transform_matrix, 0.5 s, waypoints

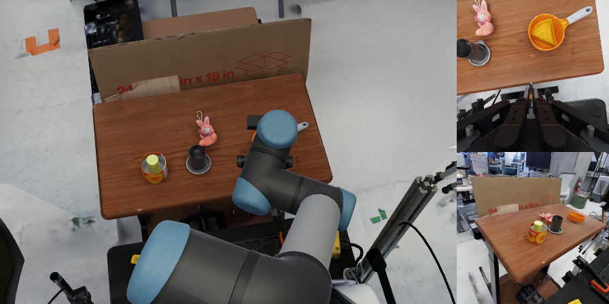R 487 -76 137, 20 3 -98, -11 -99 -6, 5. Camera -124 81 1364, 48 -6 -88, -13 -99 0
matrix: 0.973 -0.113 0.200 0.487 -0.122 -0.992 0.032 -0.076 0.195 -0.056 -0.979 0.137; gripper: 0.005

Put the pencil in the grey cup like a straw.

matrix: 0.818 0.002 0.575 0.590 0.002 -1.000 0.000 0.069 0.575 0.001 -0.818 0.149; gripper: 0.000
